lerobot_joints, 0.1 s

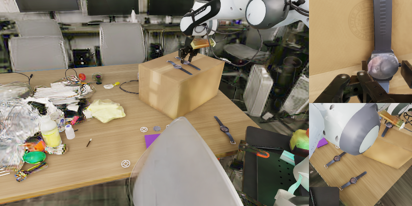R joints -37 55 -9 -65 10 135 -10, 611 -559 264, 20 -14 -97, 59 81 1, 48. Camera 309 544 700, 35 -76 -55, -90 -43 3
{"j1.pos": -36.9, "j2.pos": 54.9, "j3.pos": -9.0, "j4.pos": -65.1, "j5.pos": 10.3, "j6.pos": 134.7, "j7.pos": -9.6, "grip.pos": 58}

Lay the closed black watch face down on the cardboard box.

{"j1.pos": -36.7, "j2.pos": 55.8, "j3.pos": -9.0, "j4.pos": -64.1, "j5.pos": 10.1, "j6.pos": 134.6, "j7.pos": -9.3, "grip.pos": 9}
